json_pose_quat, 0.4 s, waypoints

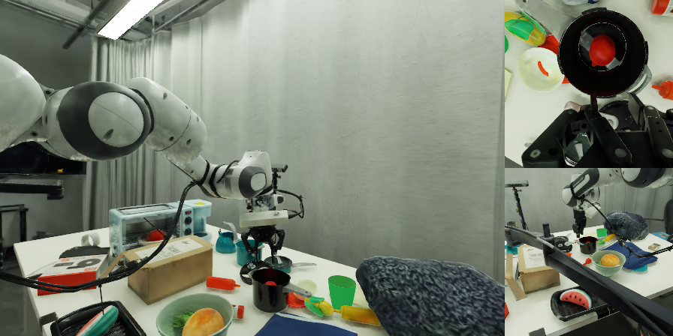R 781 101 115, 13 -2 -99, -67 74 -10, 44. Camera 192 -406 429, 72 69 -3, 69 -72 1
{"arm": {"position": [0.781, 0.101, 0.115], "rotation": [0.057, -0.359, 0.931, -0.031], "gripper": 0.044}}

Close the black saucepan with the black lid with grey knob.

{"arm": {"position": [0.789, 0.159, 0.108], "rotation": [0.107, -0.582, 0.803, -0.079]}}
